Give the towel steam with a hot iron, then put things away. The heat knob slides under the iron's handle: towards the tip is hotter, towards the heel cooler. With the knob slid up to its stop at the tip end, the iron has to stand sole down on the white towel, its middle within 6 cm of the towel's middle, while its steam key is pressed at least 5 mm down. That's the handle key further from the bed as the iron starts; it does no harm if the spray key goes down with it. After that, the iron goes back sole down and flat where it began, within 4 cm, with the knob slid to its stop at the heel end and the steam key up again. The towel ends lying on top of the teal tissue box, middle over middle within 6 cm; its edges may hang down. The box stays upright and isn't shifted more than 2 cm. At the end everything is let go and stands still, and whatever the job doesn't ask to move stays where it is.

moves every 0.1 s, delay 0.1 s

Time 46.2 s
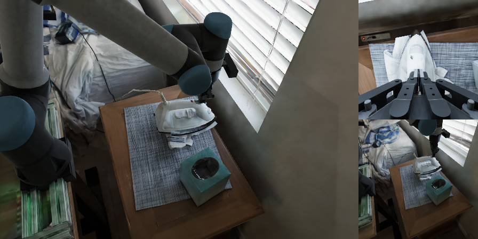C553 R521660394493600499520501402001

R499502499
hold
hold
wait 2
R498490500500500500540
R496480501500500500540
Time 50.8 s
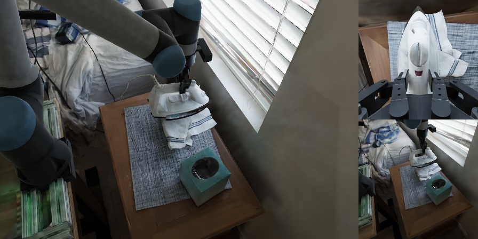C553 R501654406495600499526500403032

R469500558499493496490
R469501558499493497490
R469501558499493497490
R475516545500495498490
R482531532500496498490
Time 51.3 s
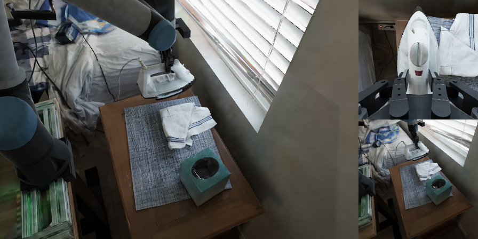C553 R487654433500600498536498407032

R492534514
R497526506
R500513499
R500507499
R499502499
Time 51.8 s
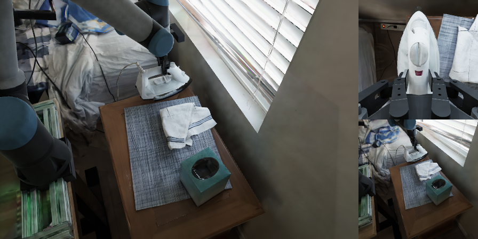C553 R484664439501600498539498408032

R500502499
R500502499
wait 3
R499505500
R499508500
R499512500
R500514500
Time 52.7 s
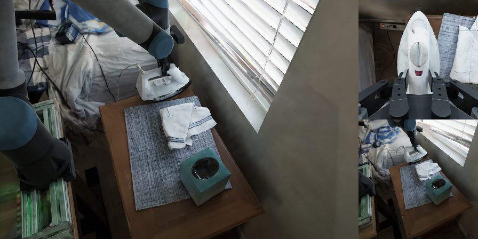C553 R484666439501600498539497408032

R500512500
R500508499
R499503499
hold
R500501500500500500528
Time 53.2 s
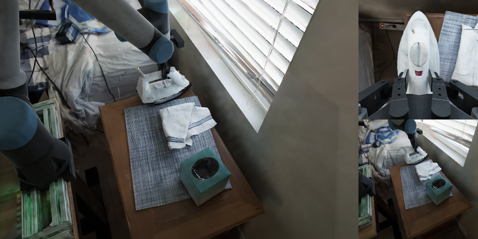C553 R484670439501600498539497408032

R500500500500500500528
R500500500500500500528
R500500500500500500521
R500500500500500500508
hold
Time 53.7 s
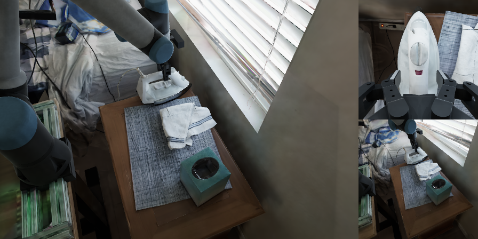C553 R484670439501600498539497408060

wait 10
R501487497
R503474495
R505474492501511504500
R506484491501521507500
R506494490501530510500
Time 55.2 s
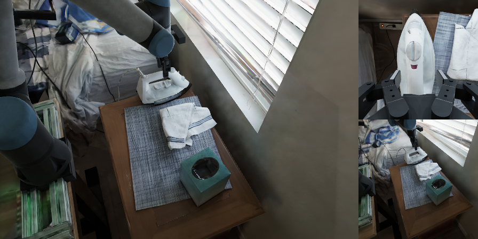C553 R485663436498600498532498405060

R506496490501530510500
R507498490501531511494
R507499490501531511494
R507501491501531510492
R506503492501531510500
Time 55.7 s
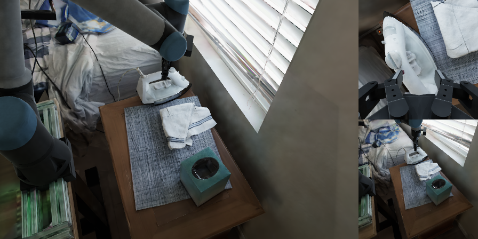C553 R487662431482598504484501401054

R506506493502531510500
R505507494504531511500
R504510495507530510494
R504511496509530509494
R503514498510530508491
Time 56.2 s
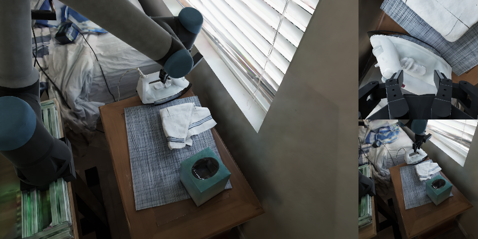C553 R489665428472594522439501421049

R503515499510531509500
R502515500510528508494
R503514500509526508500
R502510500506519505500
R501507499504513504500
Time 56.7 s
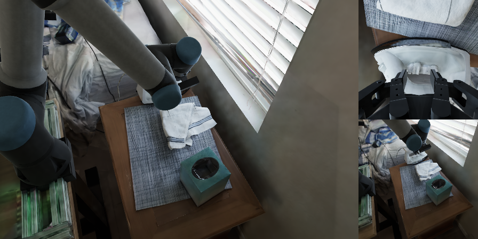C553 R491670428478585547411502455040

R500504499502505502500
R500503500
hold
hold
hold
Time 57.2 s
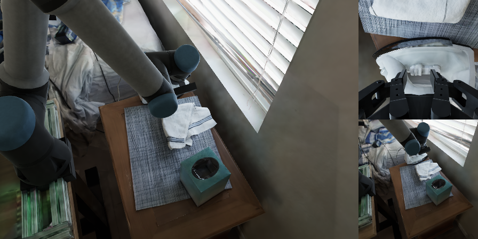C553 R491672428479583551408500462040

R498507504500500500483
R497513507500500500483
R495519511500500500484
R494522513
R495518511
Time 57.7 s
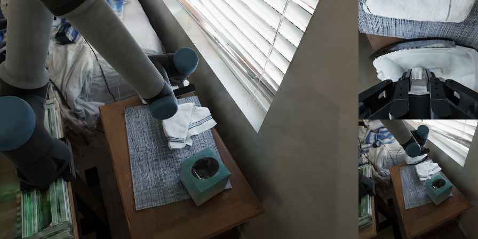C553 R490677430479583551408500462023

R497512508
R499504504
R499502502
hold
hold
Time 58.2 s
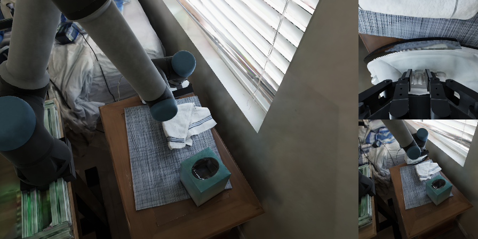C553 R489681433479583551408500462023

R495501498
R490501496
R483502493
R481501492
R481501492
R483501492
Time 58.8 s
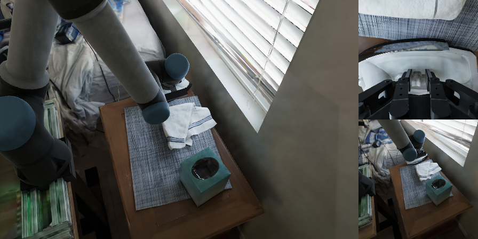C553 R482682431479583551408500462023

R488501494
R492500496
R497499498
R498499499
hold
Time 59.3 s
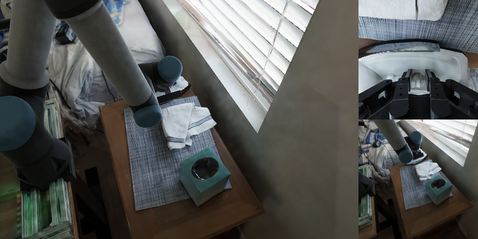C553 R478682429479583551408500462023

hold
R503486493
R506473486
R514468468494504498515
R518474454487509498515
R522486440480514497526
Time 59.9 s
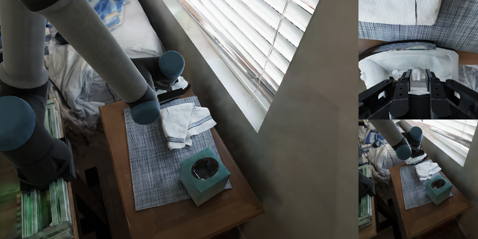C553 R481674422481585548407499464030

R523494437477516497514
R523499434475517496523
R523499435475517496512
R522499434475517496522
R522499434476517497512
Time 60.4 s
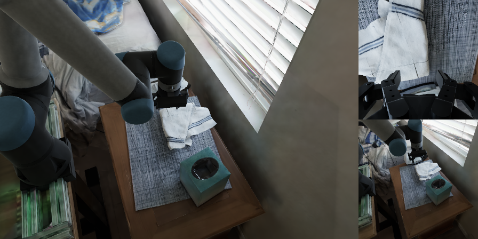C553 R491672392493598517401495490061

R521498438477516497521
R520498443479515497513
R514499460485511497512
R510499472490508498500
R505500488495503499500
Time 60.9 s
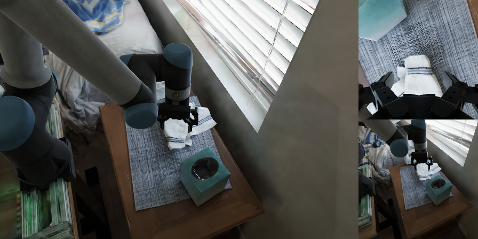C553 R498672368498599486401500513083

R503500494
hold
hold
hold
R501515500503500500500
R500531501505499500500
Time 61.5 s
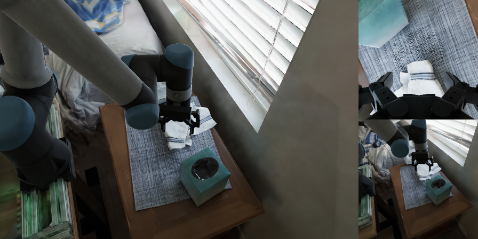C553 R499672365498599483401500515084

R500550501507498500500
R500557501507498499500
R499549501505499500500
R498535501
R499519500
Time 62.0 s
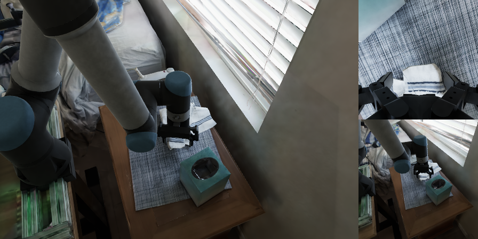C553 R499692366499600492401500513084

R499514500
R500506500
R500503500
hold
hold
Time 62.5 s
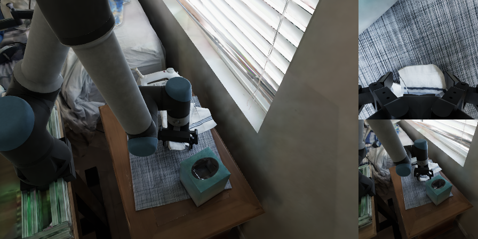C553 R499697366499600492401500513084

R500500501500500500483
R500500501500500500483
R500500501500500500476
R499500501500500500488
R500500501500500500478
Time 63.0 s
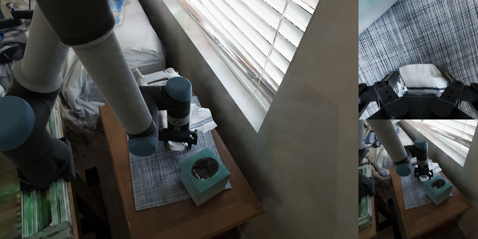C553 R499697366499600492401500513069

R500500502500500500483
R500500502500500500472
R499500502500500500474
R500500501500500500472
R500500500500500500472
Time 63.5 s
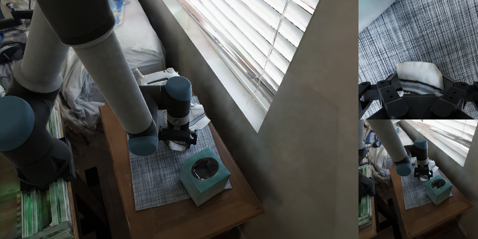C553 R499697367499600492401500513060

hold
hold
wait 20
R500491500
R500481500
R500467500
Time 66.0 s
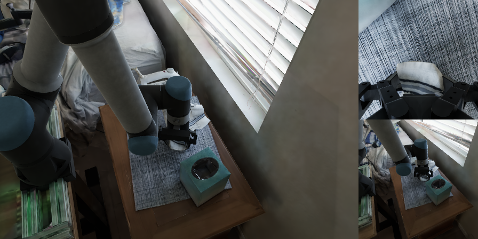C553 R499695366499600492401500513060

R500461500
R502456501
R504456502
R509452504501495499490
R514448506503491499490
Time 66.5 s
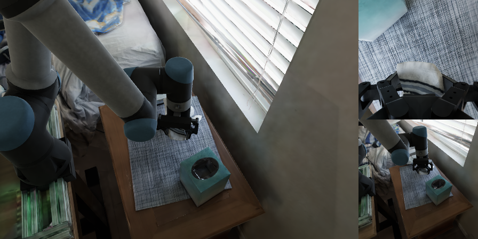C553 R500678367498600492401499513060

R519444508504487499490
R522444509505487500490
R521448508504487500490
R520452508504488499490
R514464506503492499490
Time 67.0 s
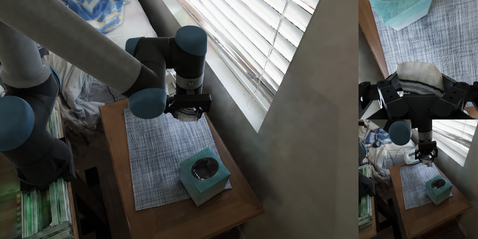C553 R508654370499600498400499494060

R510475504502495499490
R505488501
R503493500
R501497500
R501497501
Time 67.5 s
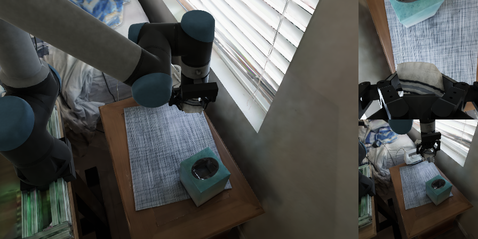C553 R511647371500600500401500487060

R501497501
R501497500
R501498500
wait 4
R507500489
R514500477501500500490
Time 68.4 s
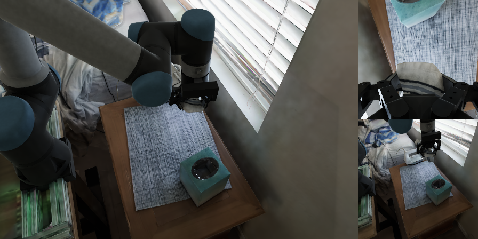C553 R511646371500600500401500487060

R525500461
R529501453502500501490
R533501447
R532501446503500501490
R533501447
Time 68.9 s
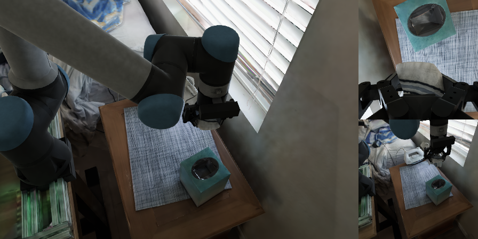C553 R523645352500600502401500487060

R532502447503500501490
R532503447
R532503447502500501490
R524503448
R515504448502500501490
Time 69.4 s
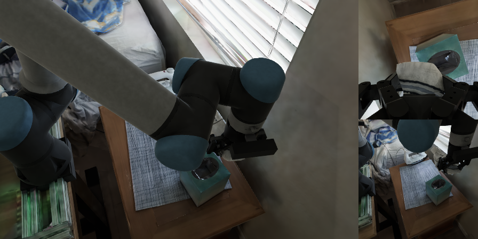C553 R537645327500600505401500487060

R494507458
R479508467
R469512477
R470513479
R473518482
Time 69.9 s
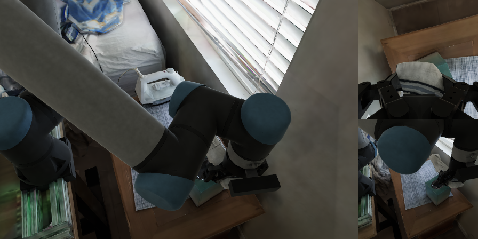C553 R532648311499600507401500487060

R474519483
R477522485
R479523486
R483525488
R485527490
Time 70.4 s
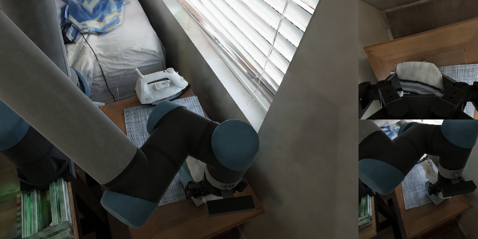C553 R521657304499600507401500487060

R489526493
R491524495
R494518497
R495514499
R497508500
